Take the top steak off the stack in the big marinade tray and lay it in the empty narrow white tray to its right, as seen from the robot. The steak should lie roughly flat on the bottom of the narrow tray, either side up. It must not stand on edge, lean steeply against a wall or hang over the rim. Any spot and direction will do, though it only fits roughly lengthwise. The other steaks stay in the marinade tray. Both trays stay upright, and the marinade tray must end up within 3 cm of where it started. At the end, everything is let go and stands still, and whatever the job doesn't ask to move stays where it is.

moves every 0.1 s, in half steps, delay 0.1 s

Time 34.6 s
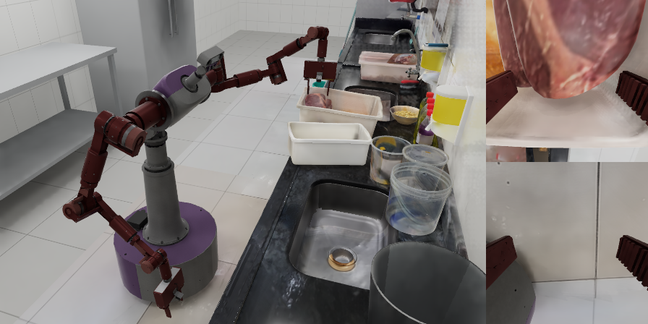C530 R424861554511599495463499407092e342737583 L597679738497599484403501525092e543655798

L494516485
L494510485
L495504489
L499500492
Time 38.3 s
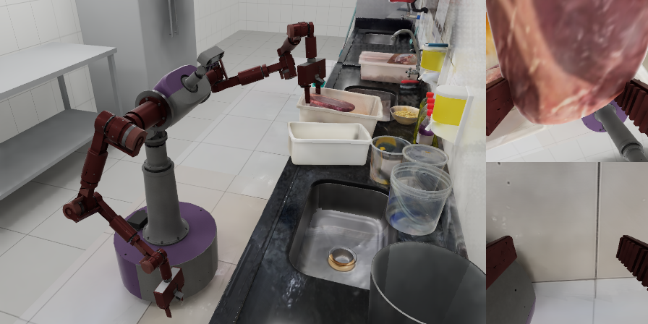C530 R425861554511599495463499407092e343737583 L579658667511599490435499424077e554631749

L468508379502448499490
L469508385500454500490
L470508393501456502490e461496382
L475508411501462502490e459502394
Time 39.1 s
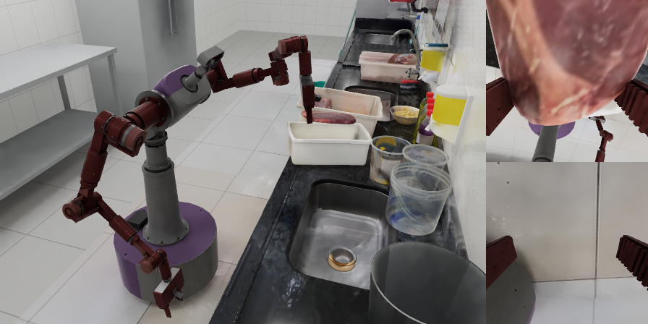C530 R424861554511599495463499407092e342737583 L568662624514599499494500400077e540624705

L498502496
hold
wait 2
L504512500499500503490
L506524499500500504490
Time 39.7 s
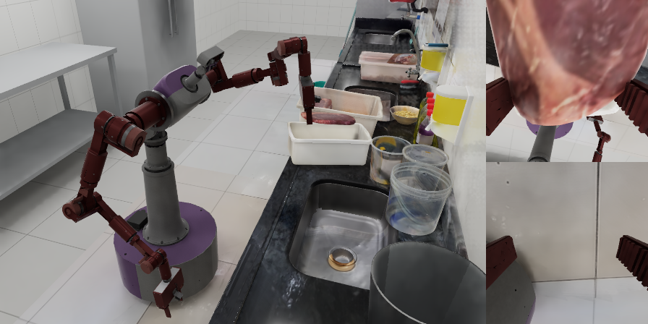C530 R424861554511599495463499407092e342737583 L567662622514599499496500400077e539624703

L504546500501498506490
L504562498499498509490
L502568499500500511490
L500570500501500513490
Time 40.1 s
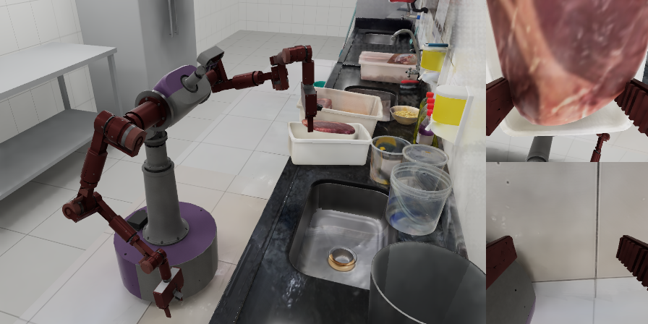C530 R424861554511599495463499407092e342737583 L568672621508600499497499400077e541630704

L498566501500500511490
L498562501500500511490
L498554501501500508490
L500546500501500506490
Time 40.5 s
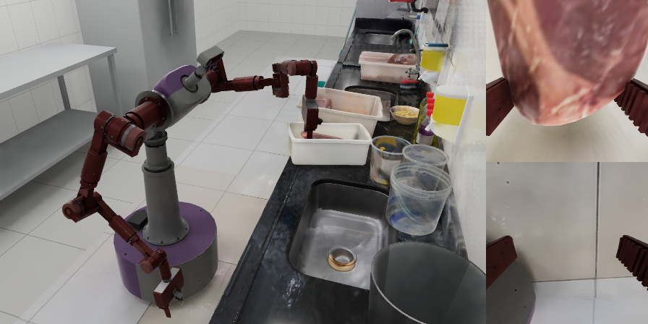C530 R424861554511599495463499407092e342737583 L568686621501600500497500400077e544638704

L500532500
L498520501500500504490
L500508500
hold
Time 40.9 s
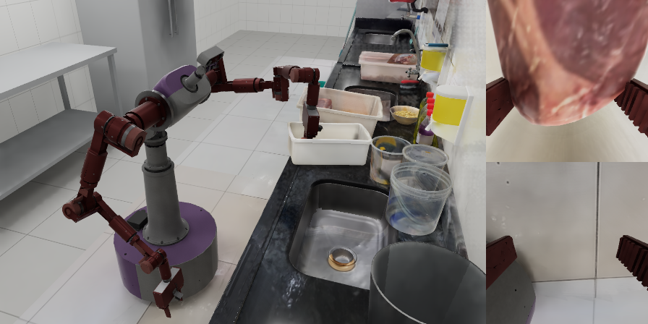C530 R424861554511599495463499407092e342737583 L568692622498600500497500400077e545642705

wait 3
L500504500
L500506500
L501504502
L501504502
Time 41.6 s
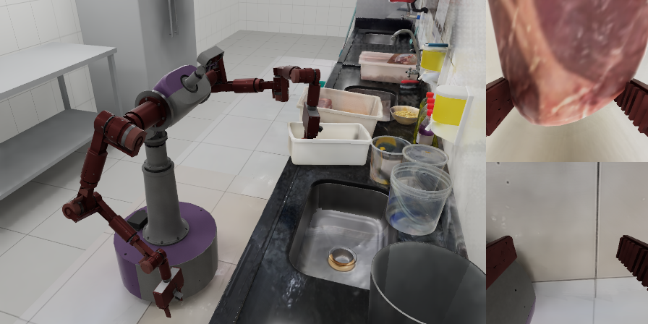C530 R424861554511599495463499407092e342737583 L568692622497600500498500400077e545642705

L500506500502500499490
L500506500
L500506500
L498506501
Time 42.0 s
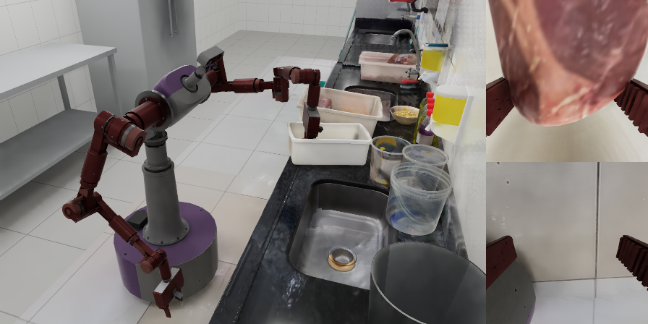C530 R424861554511599495463499407092e342737583 L569693622497600500498500400077e545643705

L498506501
L500506500
L500506500
L500506500
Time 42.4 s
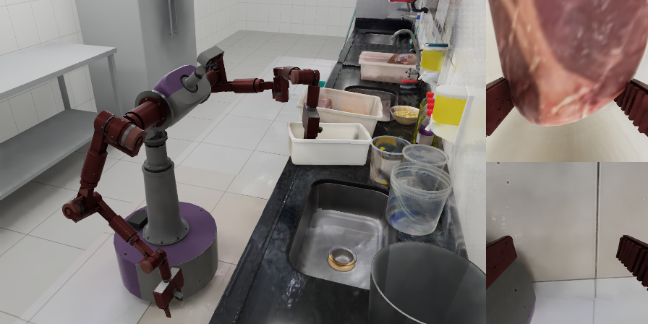C530 R424861554511599495463499407092e342737583 L568694622498600500498500400077e545643705

hold
hold
L500504500
L501506502
L500504500500500500514
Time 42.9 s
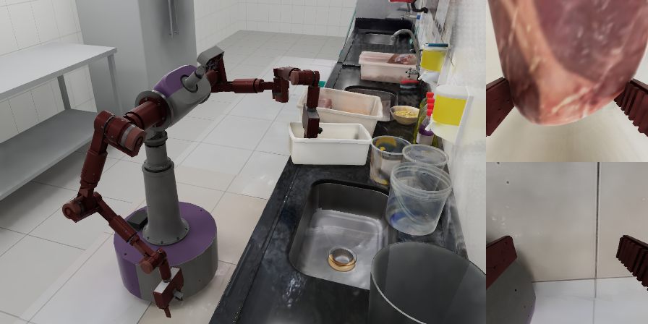C530 R424861554511599495463499407092e342737583 L568694622498600500497500400076e545643705

L500500500500498500507
Le502490504
Le502492504
hold
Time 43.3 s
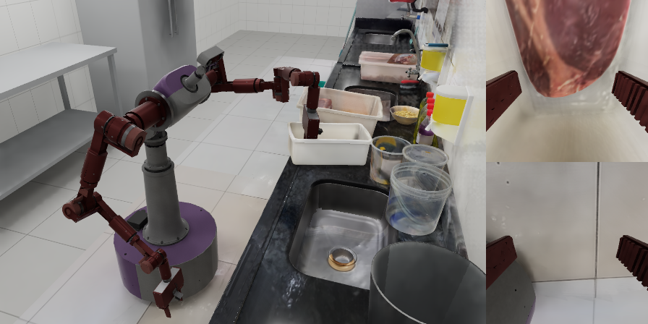C530 R424861554511599495463499407092e342737583 L568695622498600500498500400084e545643705

hold
hold
hold
L500488500499500498500
L500472500500500496500
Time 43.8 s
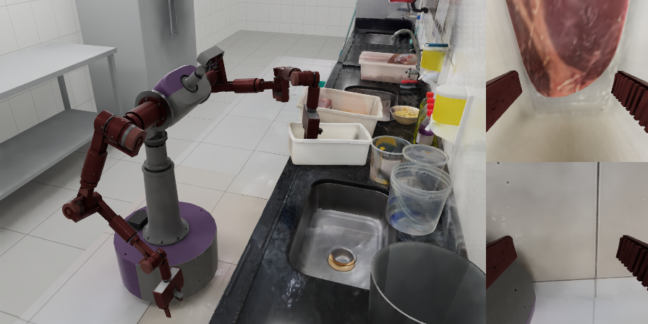C530 R424861554511599495463499407092e342737583 L569695622498600500498500400084e545643705

L500446500499500494500
L500424500499500492500
L494410501501500491508
L487404499500500489508
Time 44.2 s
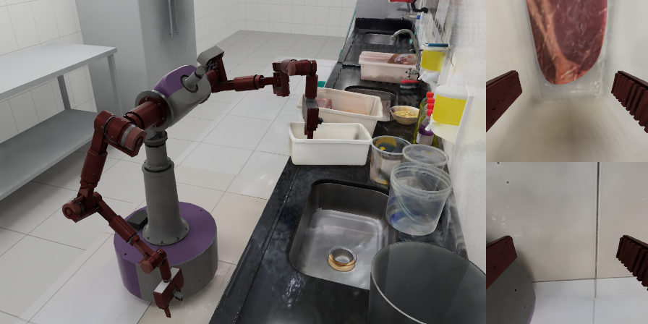C530 R424861554511599495463499407092e342737583 L569682622503600500498500400086e543635705

L482404499500500489500
L480408500500500489500
L484430498499500492500
L491452499e485480491
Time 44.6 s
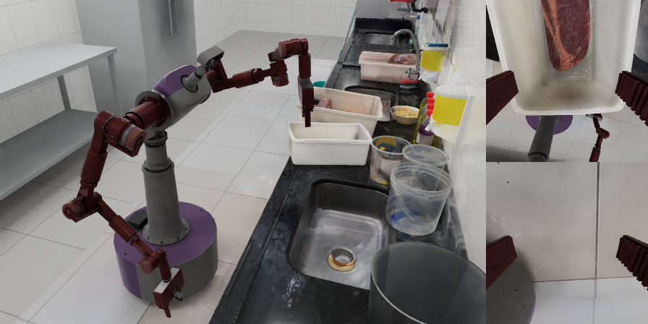C530 R424861554511599495463499407092e342737583 L565662622511599500498500400091e539624703

L496478500e492494492
L497496499
hold
hold
